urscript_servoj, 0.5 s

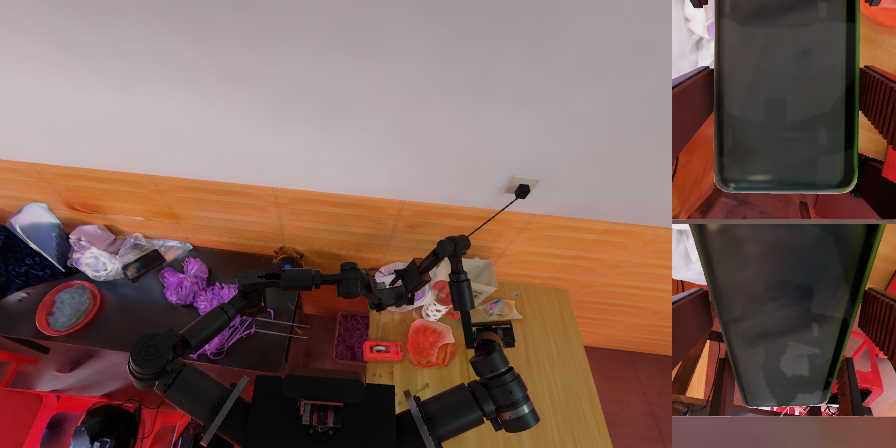R joints -69 72 109 -101 54 121 104, 434 -243 134, -9 32 -94, -96 -27 0, 84. L joints 8 103 -25 -52 -64 64 -11, 420 -192 133, 12 -41 -91, -96 -27 0, 78. Camera -146 -12 1464, 57 1 -82, 6 -100 3
servoj([-1.1987, 1.2597, 1.9003, -1.7663, 0.9393, 2.1105, 1.8137]) # right
rq_move(6) # right
servoj([0.1471, 1.8026, -0.4352, -0.9068, -1.1083, 1.1198, -0.1874]) # left
rq_move(22) # left

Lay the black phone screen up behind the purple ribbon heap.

servoj([-1.2119, 1.1945, 2.1373, -1.8046, 1.1045, 2.2696, 1.8462]) # right
rq_move(2) # right
servoj([0.1775, 1.6557, -0.4043, -1.1072, -1.1243, 1.1360, -0.2518]) # left
rq_move(64) # left
